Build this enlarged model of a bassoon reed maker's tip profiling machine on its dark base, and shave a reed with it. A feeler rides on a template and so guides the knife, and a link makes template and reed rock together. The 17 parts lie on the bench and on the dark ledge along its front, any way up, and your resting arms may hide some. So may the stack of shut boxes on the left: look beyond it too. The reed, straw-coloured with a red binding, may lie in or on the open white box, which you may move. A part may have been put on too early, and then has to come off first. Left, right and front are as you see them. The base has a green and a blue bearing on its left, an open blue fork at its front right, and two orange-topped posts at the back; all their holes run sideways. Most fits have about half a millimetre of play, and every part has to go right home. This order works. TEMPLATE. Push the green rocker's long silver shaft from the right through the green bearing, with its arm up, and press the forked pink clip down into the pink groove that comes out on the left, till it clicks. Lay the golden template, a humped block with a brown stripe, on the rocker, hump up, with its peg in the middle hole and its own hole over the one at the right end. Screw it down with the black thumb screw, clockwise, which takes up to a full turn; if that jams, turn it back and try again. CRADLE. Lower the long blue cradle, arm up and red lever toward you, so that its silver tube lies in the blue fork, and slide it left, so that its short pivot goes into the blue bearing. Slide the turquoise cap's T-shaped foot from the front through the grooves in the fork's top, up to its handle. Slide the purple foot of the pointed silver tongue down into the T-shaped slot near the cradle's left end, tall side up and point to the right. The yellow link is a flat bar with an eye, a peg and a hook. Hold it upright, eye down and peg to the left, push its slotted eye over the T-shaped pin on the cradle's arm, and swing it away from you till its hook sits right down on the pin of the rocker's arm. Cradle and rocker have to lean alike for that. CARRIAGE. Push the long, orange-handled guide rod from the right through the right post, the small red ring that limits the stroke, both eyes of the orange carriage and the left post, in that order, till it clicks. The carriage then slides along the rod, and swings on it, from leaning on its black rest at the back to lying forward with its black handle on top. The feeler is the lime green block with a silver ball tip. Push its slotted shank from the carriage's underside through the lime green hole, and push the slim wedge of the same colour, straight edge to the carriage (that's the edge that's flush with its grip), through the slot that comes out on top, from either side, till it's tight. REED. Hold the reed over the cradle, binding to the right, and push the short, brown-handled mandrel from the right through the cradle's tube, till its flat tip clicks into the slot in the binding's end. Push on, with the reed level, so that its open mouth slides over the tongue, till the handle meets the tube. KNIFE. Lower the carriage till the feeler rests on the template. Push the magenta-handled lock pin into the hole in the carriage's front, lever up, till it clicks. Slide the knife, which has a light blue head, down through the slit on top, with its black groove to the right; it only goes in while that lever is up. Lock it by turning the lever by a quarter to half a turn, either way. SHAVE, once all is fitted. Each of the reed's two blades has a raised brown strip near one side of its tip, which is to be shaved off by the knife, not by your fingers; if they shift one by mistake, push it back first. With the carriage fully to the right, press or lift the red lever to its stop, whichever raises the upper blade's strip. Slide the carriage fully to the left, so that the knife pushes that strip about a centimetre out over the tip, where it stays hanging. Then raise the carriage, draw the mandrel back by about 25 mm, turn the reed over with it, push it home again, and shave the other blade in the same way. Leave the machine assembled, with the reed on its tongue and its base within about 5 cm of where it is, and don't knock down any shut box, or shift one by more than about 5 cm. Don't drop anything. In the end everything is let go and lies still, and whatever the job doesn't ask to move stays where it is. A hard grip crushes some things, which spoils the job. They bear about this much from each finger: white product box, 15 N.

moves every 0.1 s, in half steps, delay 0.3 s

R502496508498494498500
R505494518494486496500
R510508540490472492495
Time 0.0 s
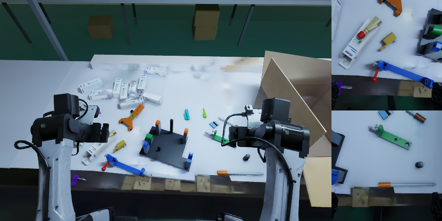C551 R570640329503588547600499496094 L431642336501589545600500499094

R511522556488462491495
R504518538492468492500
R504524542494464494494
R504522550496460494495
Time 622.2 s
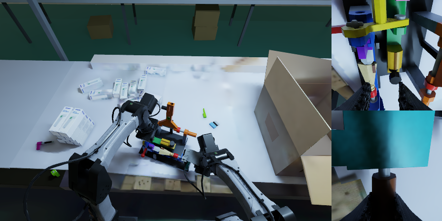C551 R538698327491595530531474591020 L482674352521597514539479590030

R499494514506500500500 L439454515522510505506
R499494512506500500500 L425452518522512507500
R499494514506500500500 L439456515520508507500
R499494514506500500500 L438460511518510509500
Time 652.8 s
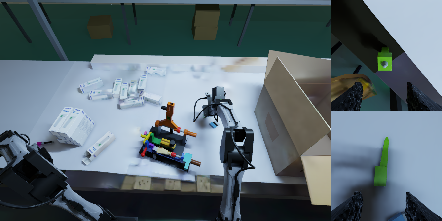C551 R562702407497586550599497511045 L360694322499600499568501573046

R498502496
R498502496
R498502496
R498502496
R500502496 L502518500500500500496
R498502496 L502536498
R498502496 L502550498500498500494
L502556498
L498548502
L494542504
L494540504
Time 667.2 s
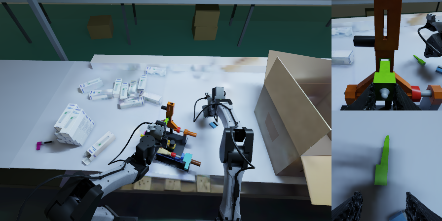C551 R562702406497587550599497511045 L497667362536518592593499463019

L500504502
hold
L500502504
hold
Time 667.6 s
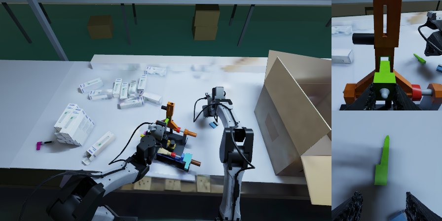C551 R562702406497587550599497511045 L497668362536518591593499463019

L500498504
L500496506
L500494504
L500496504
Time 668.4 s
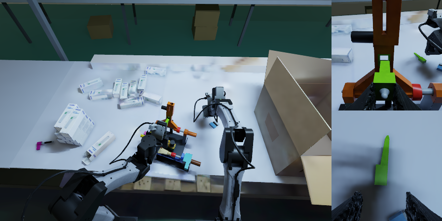C551 R562702406497587550599497511045 L497669363536519591593499463019

hold
hold
L496502494498498502490
L493502488
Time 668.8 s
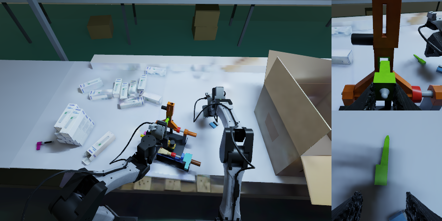C551 R562702406497587550599497511045 L498668363536517592593499463019

L491502484498496502490
L491502486
L490504490
L492504492
L492504494
L494504496
L494504498
L494504500
L496506502
L496506502
L496504502
L496502502
L496502500
L496504500
L496504500
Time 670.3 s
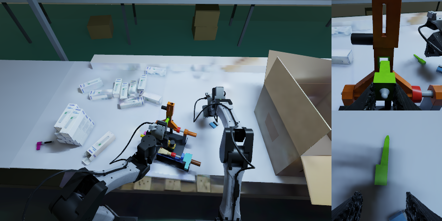C551 R562702406497587550599497511045 L498668363536518592593499463019

L496504500
L498504500
L500504498
L500504498
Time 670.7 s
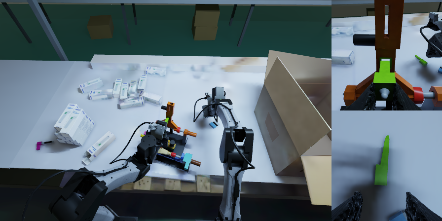C551 R562702406497587550599497511045 L497668363535517592594499465019

hold
hold
hold
hold
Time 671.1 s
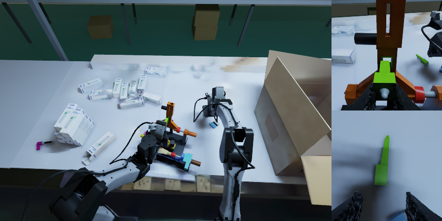C551 R562702406497587550599497511045 L497668363534518592594499465019

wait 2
L502498502
L504500504
L506500506
L506502506
L506504508
L506508508
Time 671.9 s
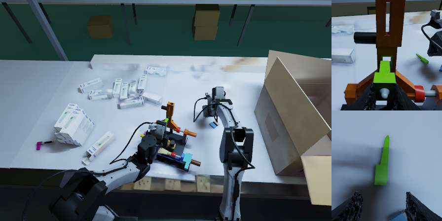C551 R562702406497587550599497511045 L497668363534518592594499465019

L506506506
L504504504
L502502504
L502502504
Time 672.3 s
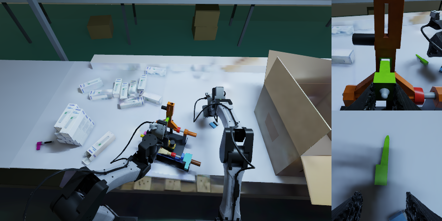C551 R562702406497587550599497511045 L498669364534518592594499465019

L502502504
hold
hold
L500496502
L500494502
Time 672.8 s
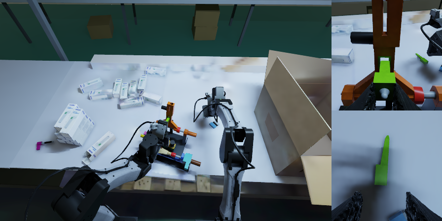C551 R562702406497587550599497511045 L498669364535519592594500465019

L500494502
L500494502
L500496500
hold
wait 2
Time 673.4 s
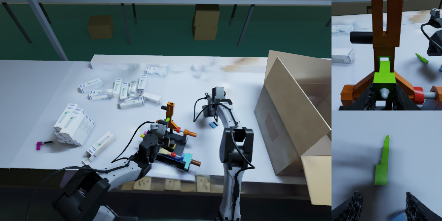C551 R562702406497587550599497511045 L498669364535519592594499465019

hold
L500502502
hold
L500500504
L500498506
L500498506
L500500506
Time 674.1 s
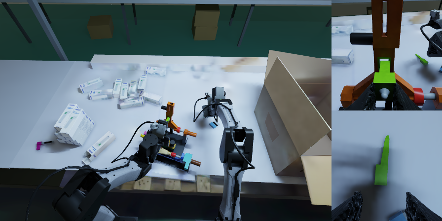C551 R562702406497587550599497511045 L498669364535518592594499465019

L500502506
L500500506
L500500506
L502500508
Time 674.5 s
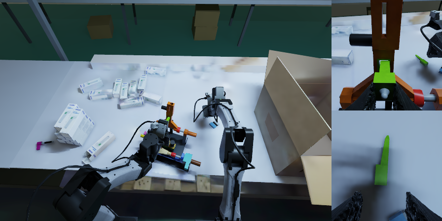C551 R562702406497587550599497511045 L499669365535518592594499465019

L502500510
L504500510
L504498508
L502498504
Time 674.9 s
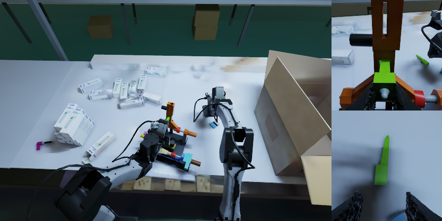C551 R562702406497587550599497511045 L499669366534518592594499466019

L502498502
L502498502
hold
hold
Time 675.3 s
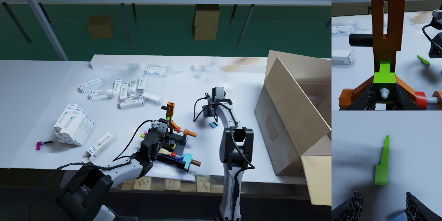C551 R562702406497587550599497511045 L499669366534519592594500466019

hold
hold
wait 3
L502498506
L504498510
